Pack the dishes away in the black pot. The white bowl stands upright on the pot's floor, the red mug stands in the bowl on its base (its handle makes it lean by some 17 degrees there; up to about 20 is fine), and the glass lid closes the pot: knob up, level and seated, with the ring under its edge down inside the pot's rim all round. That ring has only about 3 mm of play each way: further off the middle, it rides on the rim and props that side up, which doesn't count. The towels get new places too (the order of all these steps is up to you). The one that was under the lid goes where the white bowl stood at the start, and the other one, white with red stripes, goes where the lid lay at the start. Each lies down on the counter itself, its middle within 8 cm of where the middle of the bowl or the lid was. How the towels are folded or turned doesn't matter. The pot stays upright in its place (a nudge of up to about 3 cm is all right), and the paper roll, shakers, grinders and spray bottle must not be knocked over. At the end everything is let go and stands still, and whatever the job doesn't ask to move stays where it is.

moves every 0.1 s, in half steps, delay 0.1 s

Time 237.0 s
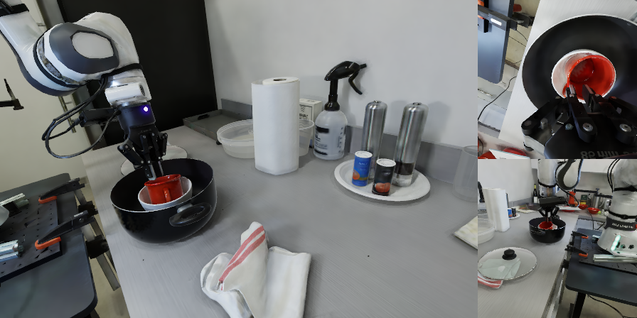C526 R442562377515596478543513589020e371411355

R431456584508468516509
R430470586509464518512
R432478585509464518505
R434484584509466518509
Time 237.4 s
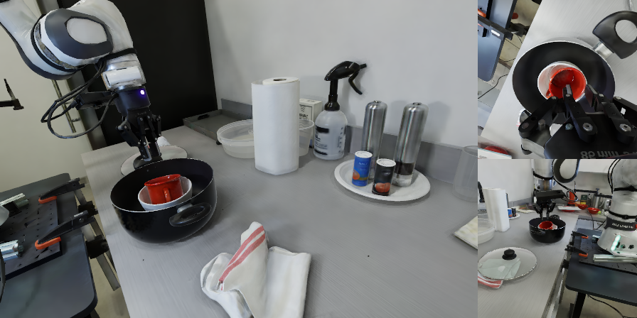C526 R436557390514598485529510595035e365409352

R434486586508466516500
R437488587508468516508
R441488590507468514500
R447490593507468514508
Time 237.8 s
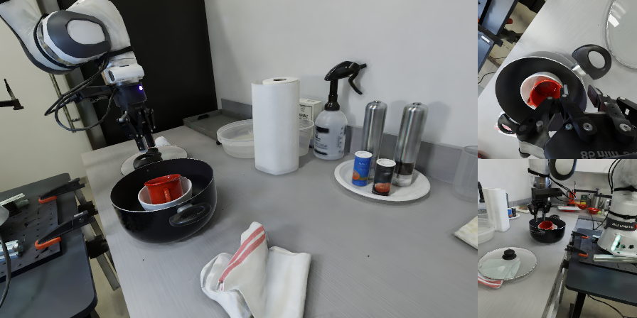C526 R429556403510599491513508599044e363409354

R450492594507468514500
R453496595507468514509
R453502595507466514505
R453506597507464514509
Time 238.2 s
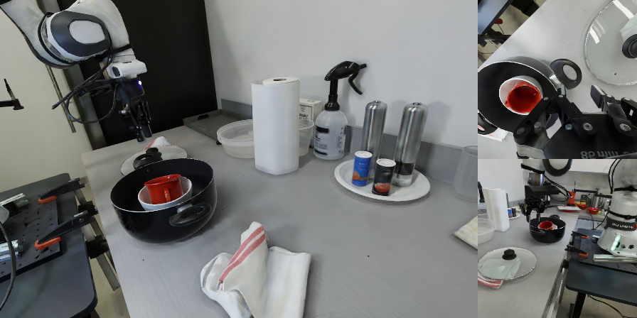C526 R424555416507600497498503600053e363409357

R453510597508464516505
R454514598510460515512
R454518598510458515507
R456526597510458515512
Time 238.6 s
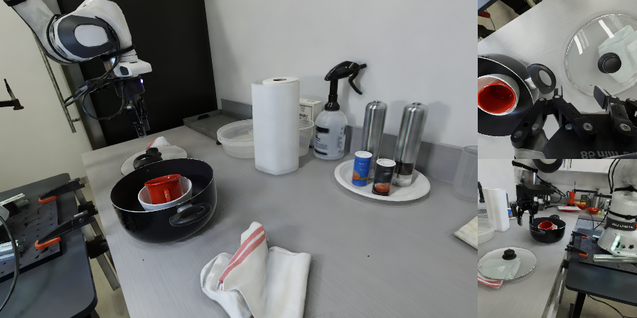C526 R418555430502600503479498598065e363410363

R456530597510458515505
R466526572508470511500
R469532566505482509500
R472536558504490507500
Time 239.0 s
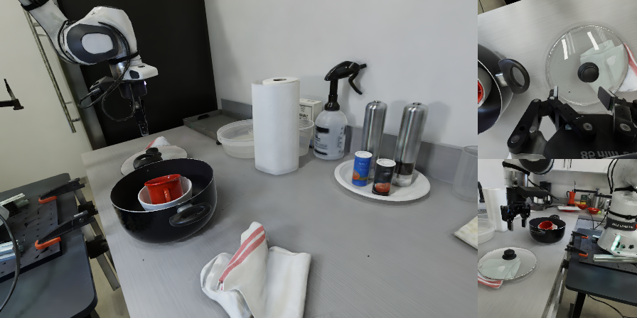C526 R414558440497600506465493593070e365412370

R471536556501494506500
R472528546501496506500
R477530537501496506500
R479530529
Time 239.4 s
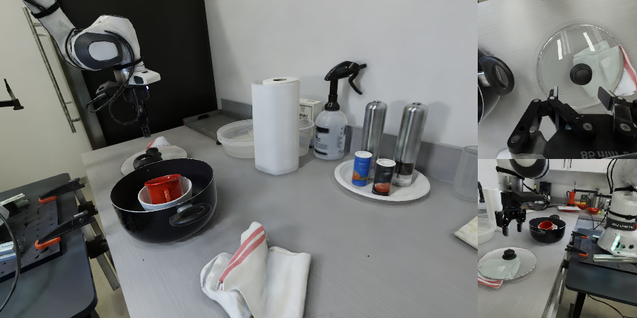C526 R413562446496600506463493593070e367415376

R479530525
R480528522
R479526520
R479524520
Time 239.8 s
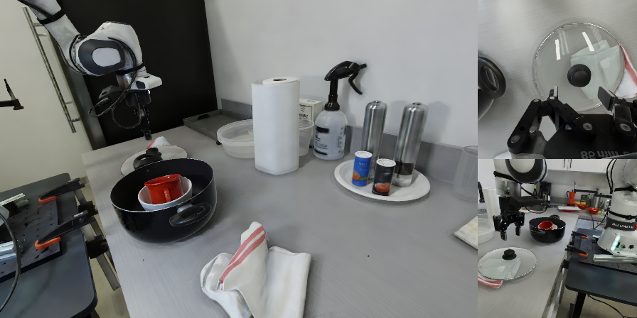C526 R412566447496600506463493593070e368417379

R479522520
R481522519
R482516516
R482510514
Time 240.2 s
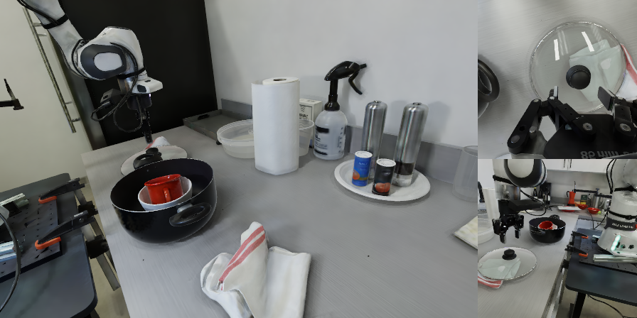C526 R412569448496600506463493593070e369418382

R482506514
R481502512
R481502512
R481502512
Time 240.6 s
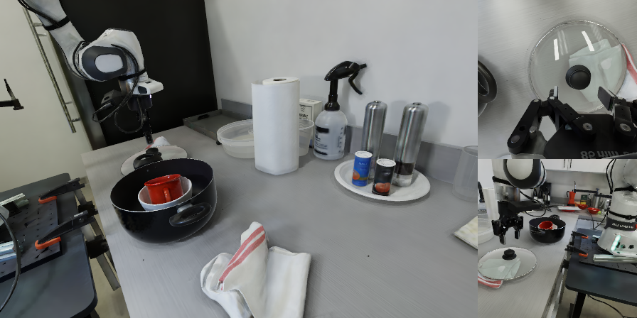C526 R412569449496600506463493593070e369419382

R484502508
R489502506
R495502503
hold
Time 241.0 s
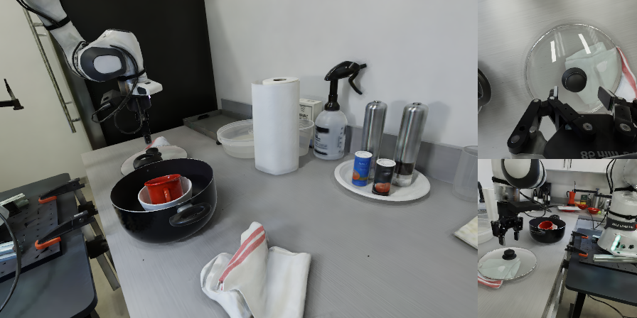C526 R410570450494600507462491592070e369419383

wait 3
R498518501502500495500
R497536506503502492500
R497542508503502489500
R498548505503502492500
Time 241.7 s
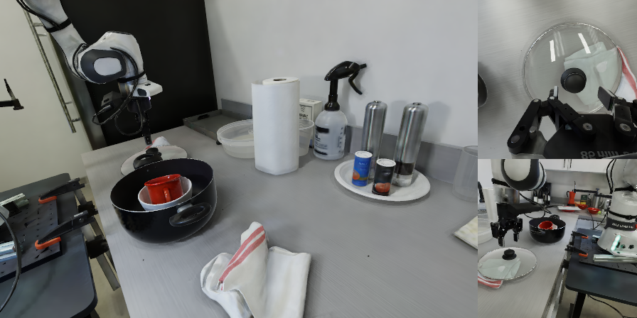C526 R410572451496600508461491592070e370420385

R499544503503504494500
R502536504502504495500
R503528505503504496500
R504518507
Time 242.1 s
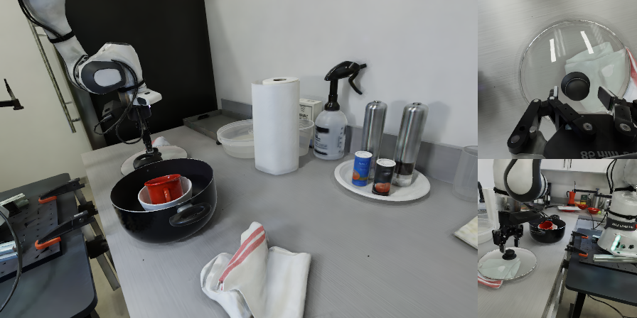C526 R409579451498600507461492592070e371423389

R505514509
R505514509
R505518506
R505516504
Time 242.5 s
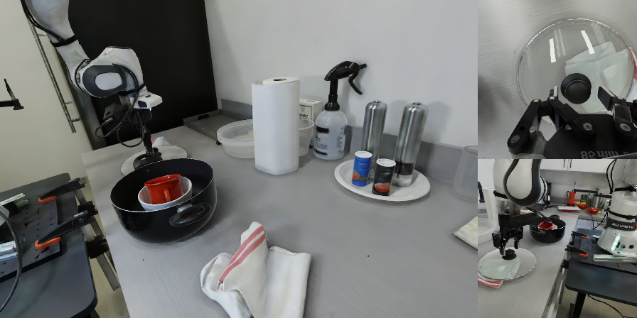C526 R409581452498600508462492592070e372425391

R506514503
R506510503
R507506505
R507502505
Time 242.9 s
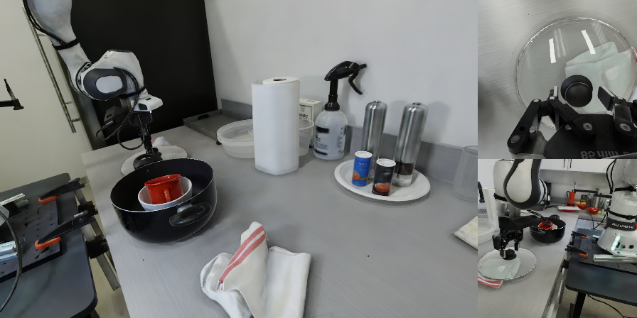C526 R409582452498600507462492592070e372426393

R506502503
R506500503
R505500502
R504500500
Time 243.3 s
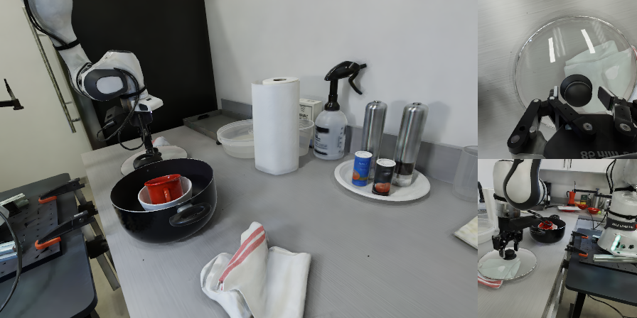C526 R409583452498600508462492592070e373426393

hold
hold
hold
hold
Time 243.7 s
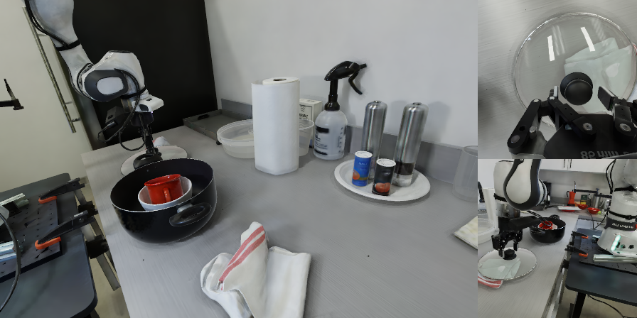C526 R410583452499600509463491592070e373426393

hold
hold
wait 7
R500498500500500500460
R500498500500500500460
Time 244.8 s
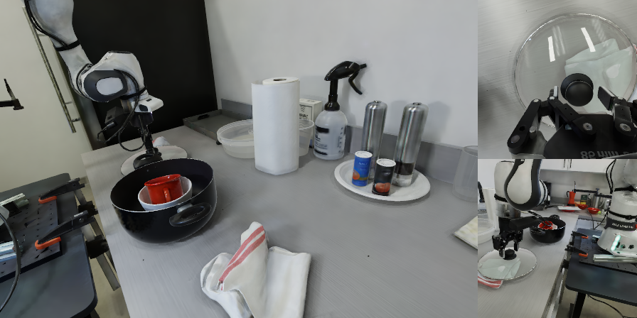C526 R409583452499600509463491592067e373426393

R500498500500500500460
R500498500500500500460
R500498500500500500460
R500498500500500500460
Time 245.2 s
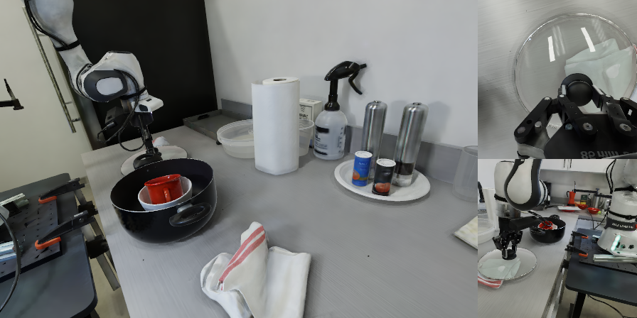C526 R409583452499600509463491592046e373426393

R500498500500500500460
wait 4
R498470501
R498442501
R496414502
R495392503
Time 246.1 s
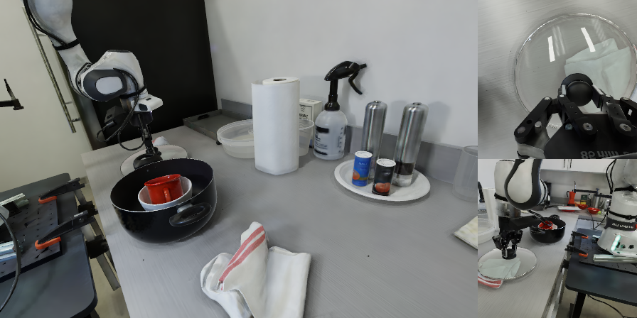C526 R410580452499600509463491592046e372424390

R495378503
R493376499
R494378497
R495382494
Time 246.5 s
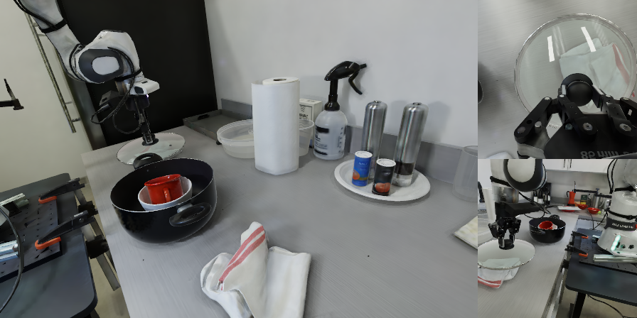C526 R409566453499600509463491592046e367418382

R496384493
R496384493
R501386484
R504388478
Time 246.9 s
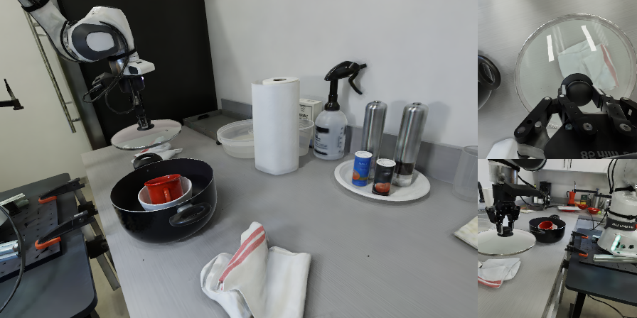C526 R409552453499600509463491592046e362412371

R515406456
R524424438498500501490
R532452422
R536472413496498500490
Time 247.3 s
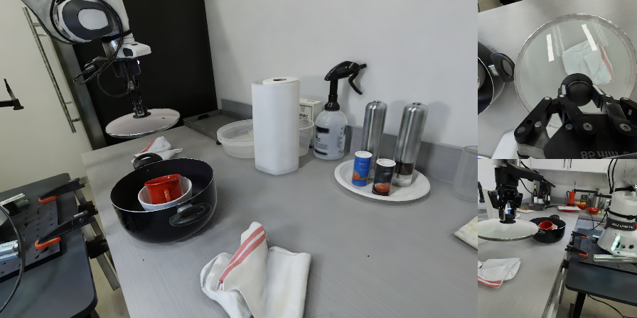C526 R412542446499600509464492593046e360409361

R540488412496496500490
R540494412496494502490
R539496414496494502490
R542496417498494501490
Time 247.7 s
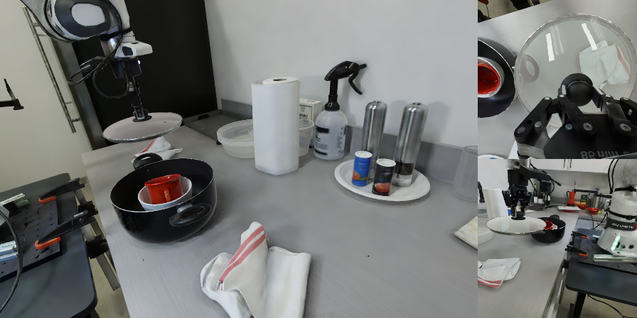C526 R417544433498600506464494593046e359408355

R543496419498494501490
R543494419
R544496420500494500490
R544496420500494500490
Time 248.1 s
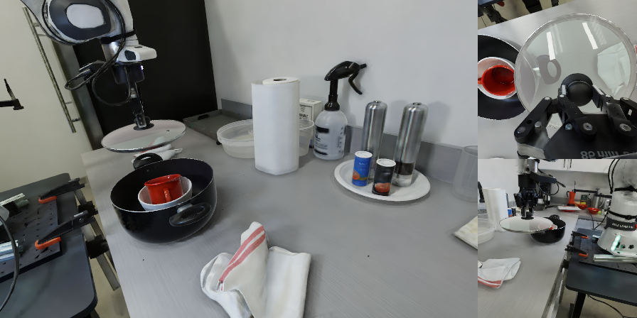C526 R422546420497600504464496593046e360408352

R547496421
R547496421499496498490
R550496422
R550498422499494498490
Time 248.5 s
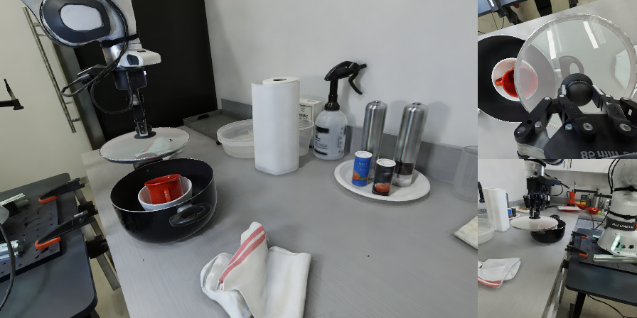C526 R428549407496600501465497593046e360408349

R551498424501494497490
R552500423
R554500422501496497490
R556502421
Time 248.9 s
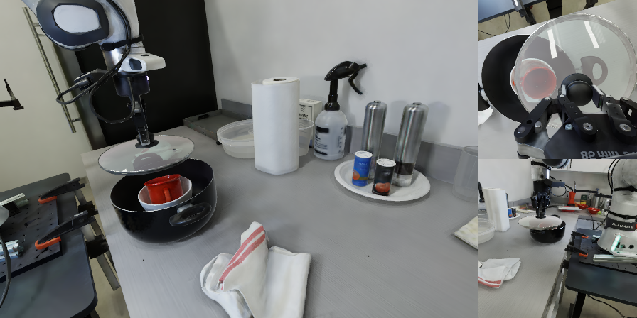C526 R433551395495600501464498593046e361408347

R553502425499494498490
R552504435498494496490
R547504444498494496490
R540502463498494496490
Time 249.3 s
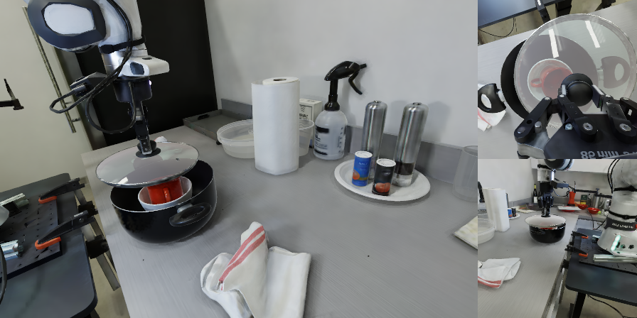C526 R437552384494600500464498593046e362408346

R539500471498494496490
R538500473498494496490
R540498472498496496490
R541498474498496496490
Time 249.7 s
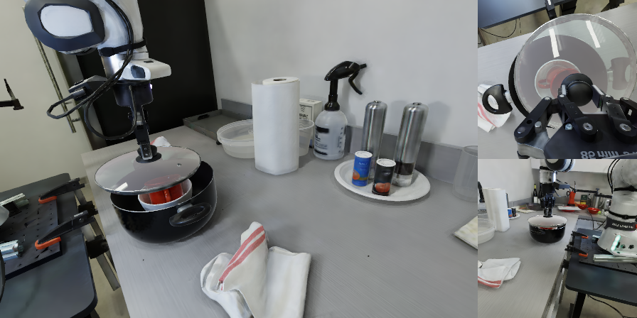C526 R438553380494600500464498593046e363408346

R541496474498496496490
R542496476498496496490
R543496478498494496490
R543494480497494495490
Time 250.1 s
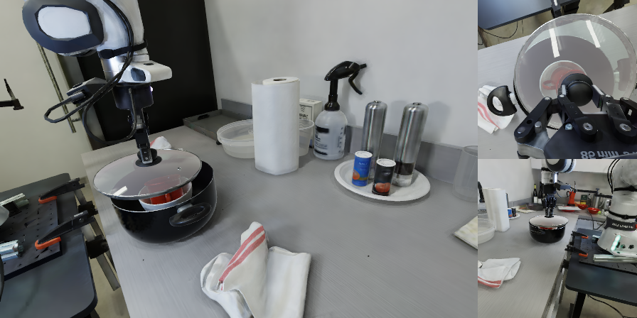C526 R439554377493600499464498593046e363408346

R542494485497496495490
R539492489497496495490
R538492491498496496490
R537490494498496496490
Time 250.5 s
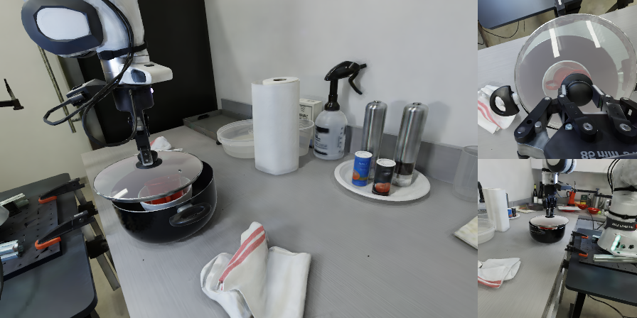C526 R439555376494600499464499593046e364408346

R537490494500496496490
R537490494500496496490
R533492494
R522494495
R511498499
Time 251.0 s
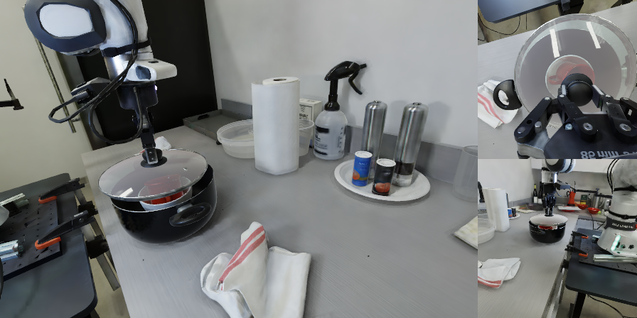C526 R444553375496600499463499593046e365408346

hold
R496502502
R495500503
R495500503
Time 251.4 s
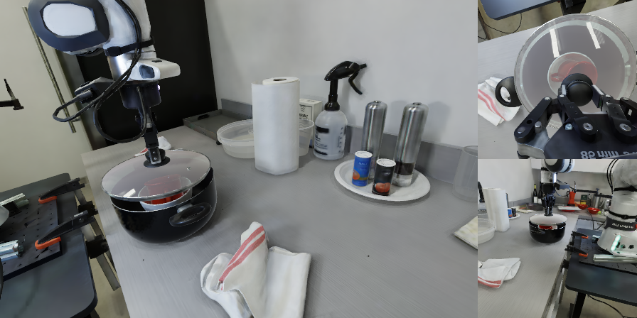C526 R444553375496600498462500593046e365409347

R496498505
R496498505
R496498505
R496498505
R496498505
R496498505
R496506502502500499490
R496512500506500499490
R497520499
R500528500
R505530497
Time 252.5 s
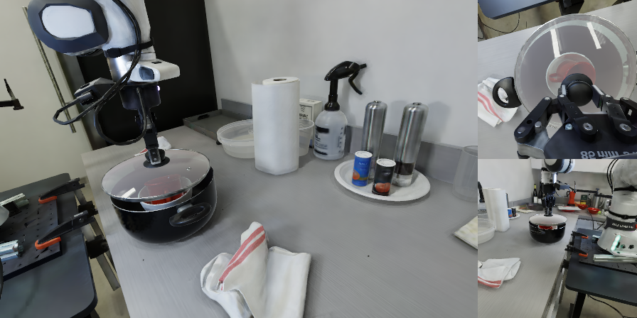C526 R444554376495600501462497592046e366409348

R510530497
R515524499
R521520501
R522516502
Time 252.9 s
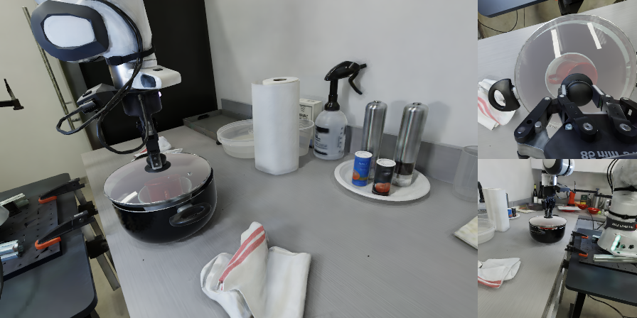C526 R444557375495600501462497593046e368409350

R522512502
R516514501499500494490
R512516501500500491490
R506518499501500488490
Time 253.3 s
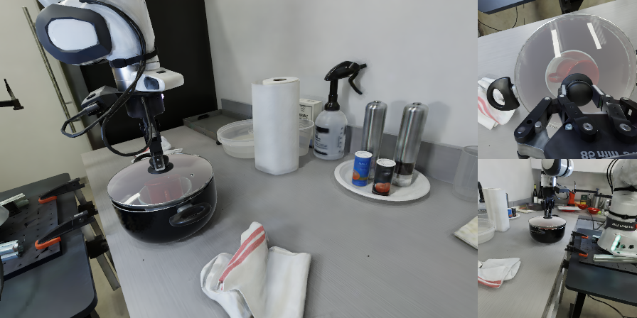C526 R446558376497600501462497592046e369410352

R498518496501500488490
R496514497502500490490
R497510499501500493490
R497508499
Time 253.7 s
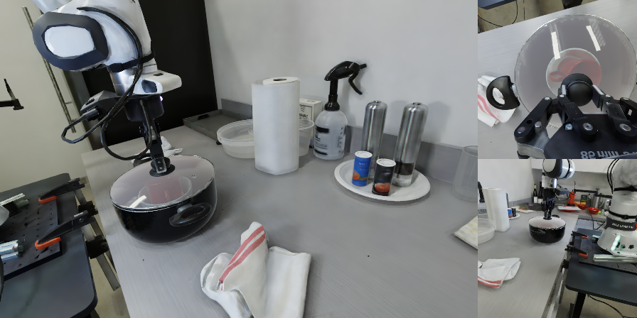C526 R446560375500600502462498592046e370410352

R499506498
R499506498
R499504498
hold
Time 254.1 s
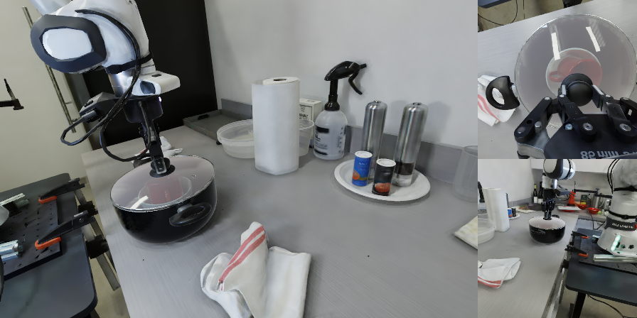C526 R446560375501600502462499592046e370410352

hold
hold
hold
R500502500500502500524
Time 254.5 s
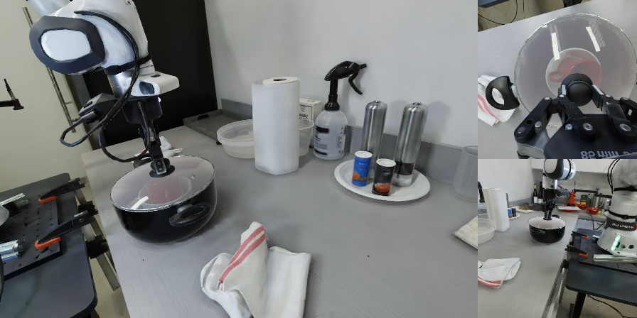C526 R446560375502600502462499592046e370410352

R500502500500502500524
R500502500500502500524
R496502497499502503517
R495504498499500503508
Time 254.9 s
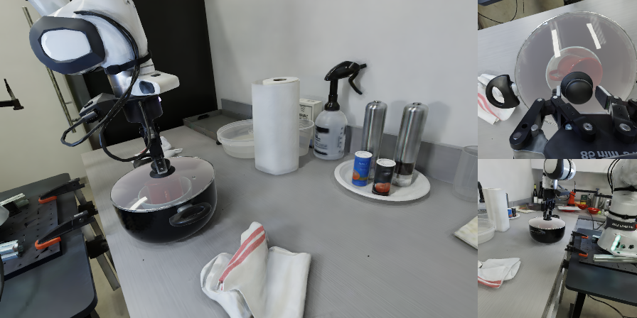C526 R446560376503600503462499592070e370410352

R495504498
R495504498
R495504496
R495504496
R495504496
R496502497
hold
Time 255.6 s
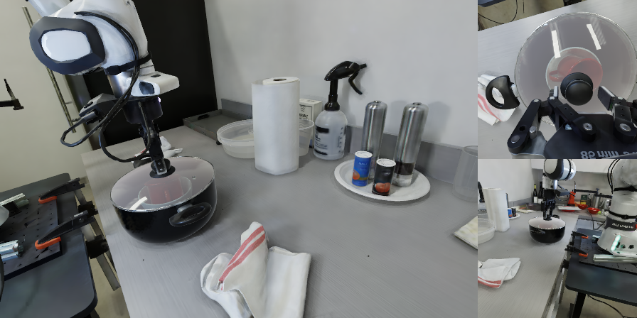C526 R446560375502600502462499592070e370410352

R499470498
R500440500
R496420518
R491404539
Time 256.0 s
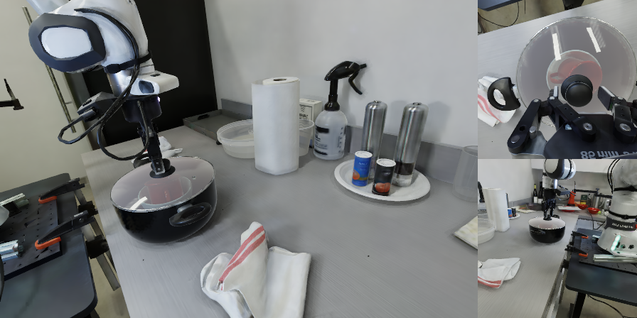C526 R445557375500600501462499592070e367409350

R482418561
R473436577
R468462589501496497500
R464480591499492498500
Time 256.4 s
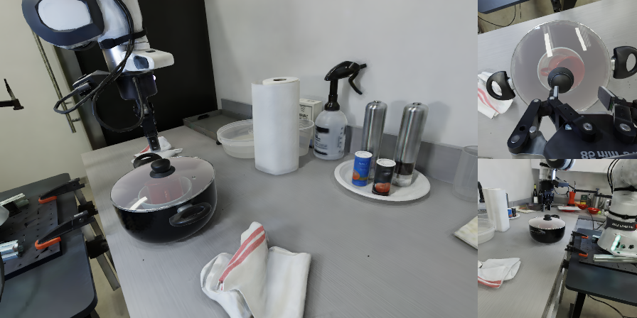C526 R442548385501600503462497592070e361408344

R466494590497488499500
R466500590497486499500
R469508588497486499505
R471514592497488499505
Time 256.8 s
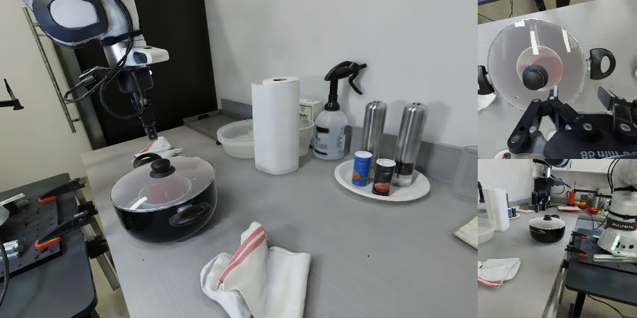C526 R435548398500600502455498589072e361408347

R477518593499490498500
R479520599499490498500
R483524601501490497500
R484526603501490497500
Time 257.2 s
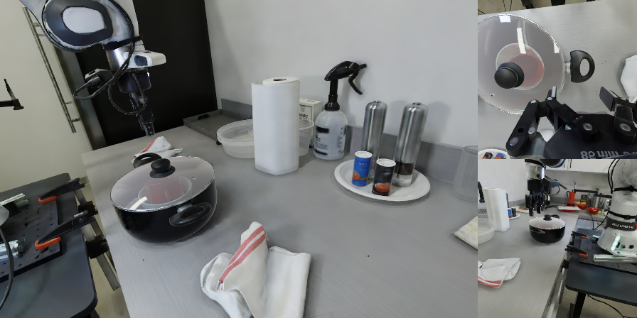C526 R429550411499600501449499586076e362408353

R484530603501492497500
R484530603501492497500
R484532603501492497500
R484532603503492496500
